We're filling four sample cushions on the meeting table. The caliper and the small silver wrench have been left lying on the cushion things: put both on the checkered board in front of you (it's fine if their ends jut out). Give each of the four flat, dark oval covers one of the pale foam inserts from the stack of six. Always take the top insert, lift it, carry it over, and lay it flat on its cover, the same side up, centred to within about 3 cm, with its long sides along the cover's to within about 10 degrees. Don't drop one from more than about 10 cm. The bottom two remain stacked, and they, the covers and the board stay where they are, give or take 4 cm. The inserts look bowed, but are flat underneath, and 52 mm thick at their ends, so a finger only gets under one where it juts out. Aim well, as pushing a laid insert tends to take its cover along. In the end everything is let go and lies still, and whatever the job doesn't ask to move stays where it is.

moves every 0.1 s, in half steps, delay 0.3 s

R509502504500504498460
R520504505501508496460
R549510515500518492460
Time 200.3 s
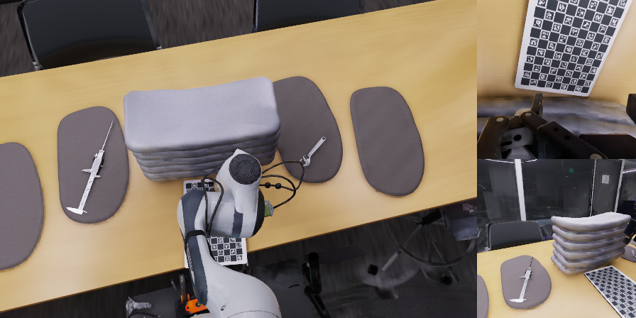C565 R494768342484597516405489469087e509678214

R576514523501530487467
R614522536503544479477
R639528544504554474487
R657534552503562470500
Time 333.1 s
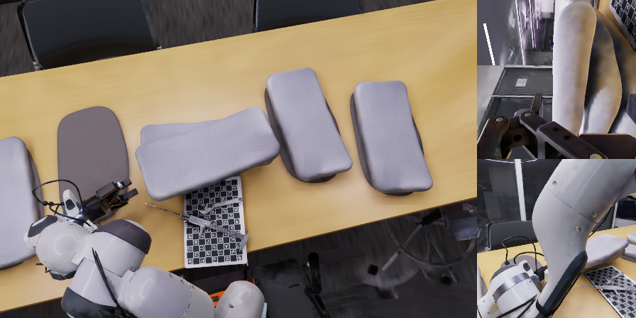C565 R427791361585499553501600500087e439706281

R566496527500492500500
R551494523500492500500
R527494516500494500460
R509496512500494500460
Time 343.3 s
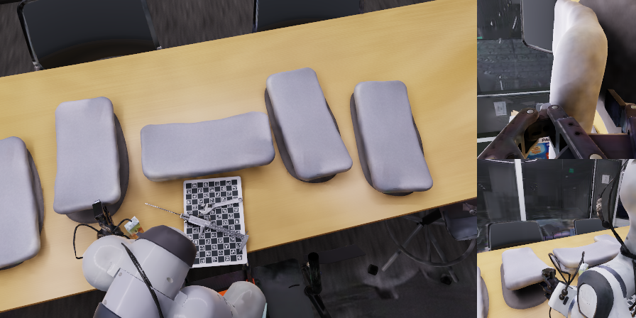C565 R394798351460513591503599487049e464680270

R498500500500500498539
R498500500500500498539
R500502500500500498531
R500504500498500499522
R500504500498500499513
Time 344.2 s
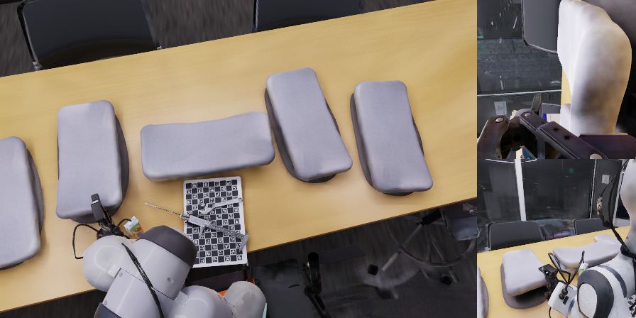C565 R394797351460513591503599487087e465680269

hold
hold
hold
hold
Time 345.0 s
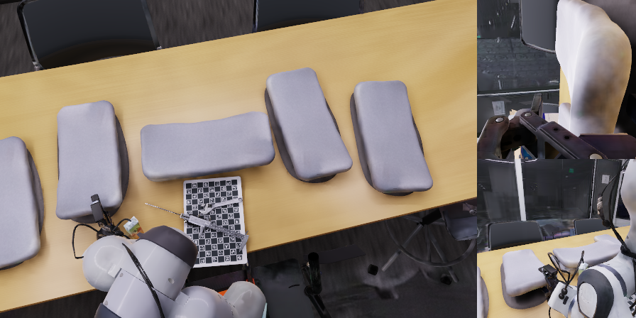C565 R394798351459514590503599486087e465679269

R497528521461500493500
R496530524459500492500
R497532519459500492500
R496534517459500492500
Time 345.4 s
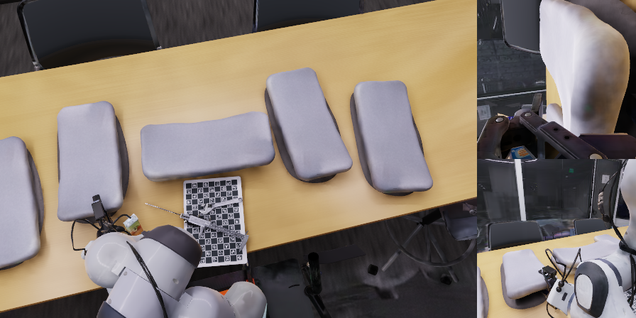C565 R394803351460529587507596471087e467678270

R501530494468500494500
R505524472476500494500
R511514446487500497500
R517504428495502497500
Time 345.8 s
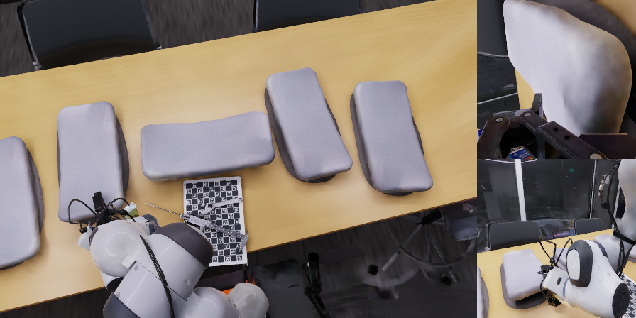C565 R394807352462549579511587451087e471677271

R518474430
R519446434
R516412457
R518390473
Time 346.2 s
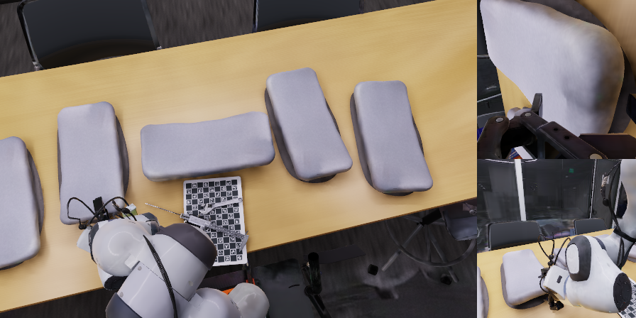C565 R395808344463555575513583446087e474676269

R519402483
R518422489
R521458495
R521486501
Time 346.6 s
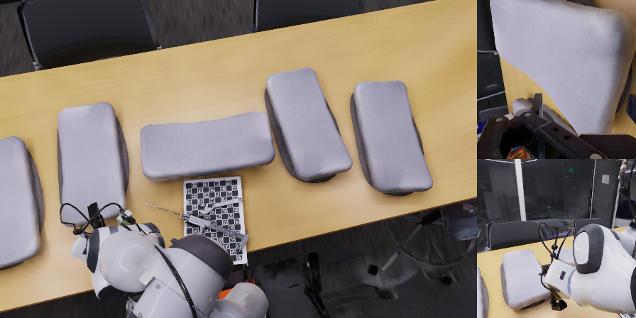C565 R394795339462554575513584447087e482672262

R519504503
R517512504
R516512504
R514510507
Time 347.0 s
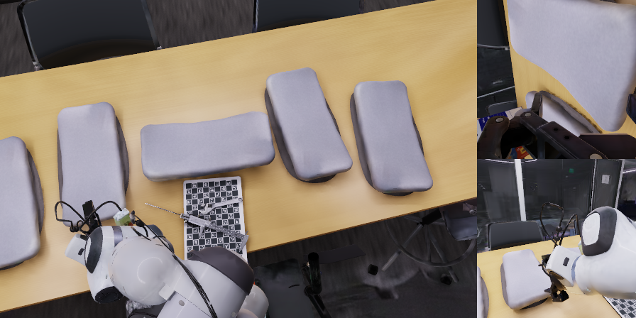C565 R395788338461553576512584448087e489670258

R512508507
R508506506
R503504505
R501502504
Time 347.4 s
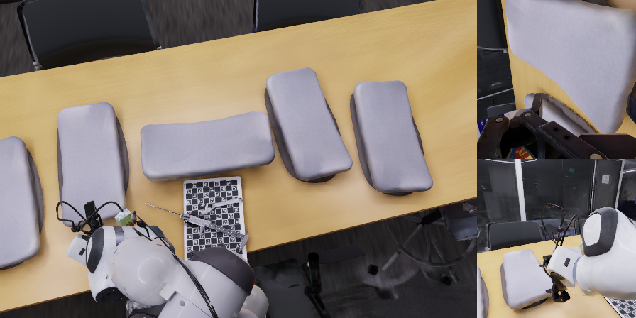C565 R397789338462553576512584447087e489670258

hold
hold
hold
hold
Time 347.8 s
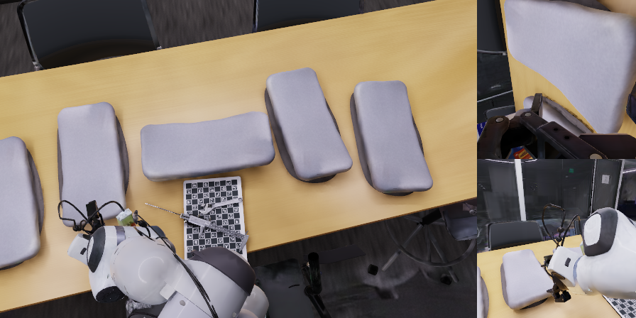C565 R397790338463554576512584447087e489670258

hold
R498504499
R498502499
R496502499
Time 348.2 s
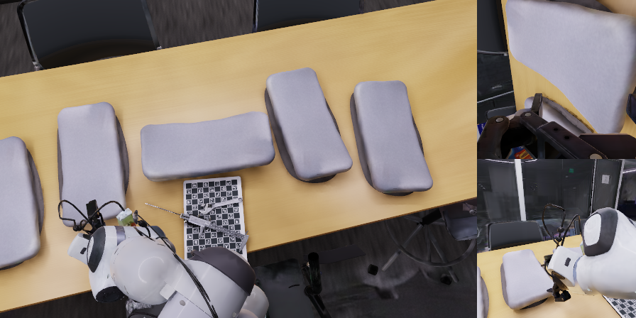C565 R397790339463553576512584447087e489670258

R496500499
R496500499
R496498499
R496498499
R496498499
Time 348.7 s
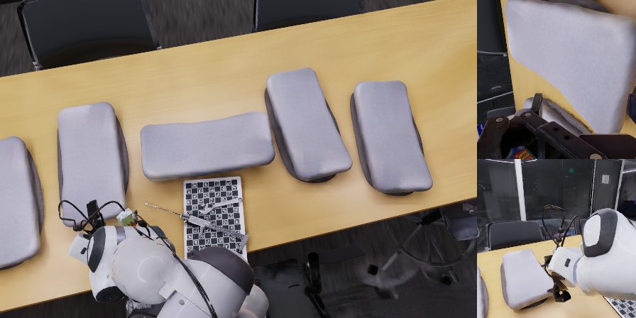C565 R398790339464553576512584447087e489670258

R496498499
R496498499
hold
hold
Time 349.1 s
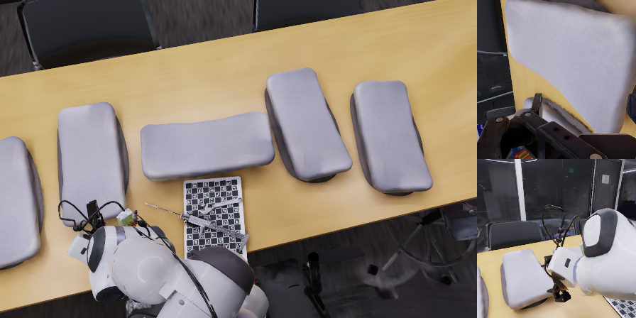C565 R397790338463553576512584447087e489670258

hold
hold
hold
hold
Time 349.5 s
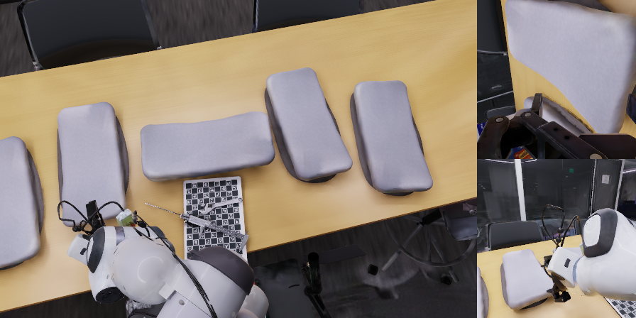C565 R397790338463553576512584447087e489670258

hold
hold
hold
hold
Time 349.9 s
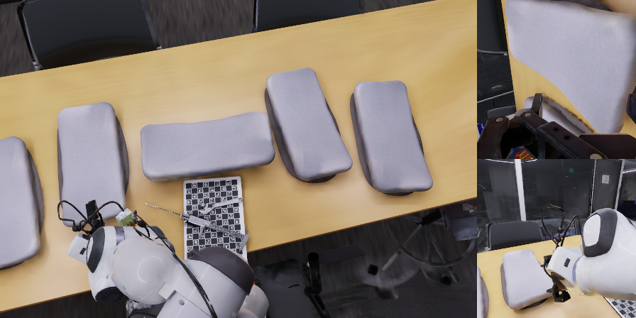C565 R397790338463553576512584447087e489670258

done
